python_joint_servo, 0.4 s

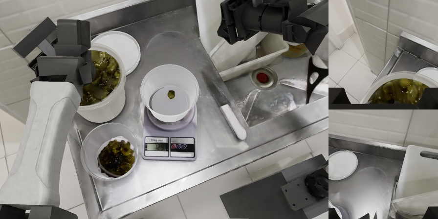R joints 14 92 84 -28 -1 -1, 440 -222 220, 78 21 -59, 25 -97 0, 46. L joints -24 117 111 -49 -40 -43, 484 213 180, 66 41 -63, 54 -84 1, 39. Camera 84 99 764, 35 -14 -92, -38 -93 0
right.servo_j([0.237, 1.612, 1.473, -0.493, -0.019, -0.009])
right.gripper.move(0.046)
left.servo_j([-0.411, 2.040, 1.939, -0.862, -0.695, -0.752])
left.gripper.move(0.039)

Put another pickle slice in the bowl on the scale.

right.gripper.move(0.045)
left.servo_j([-0.410, 2.035, 1.858, -0.810, -0.668, -0.731])
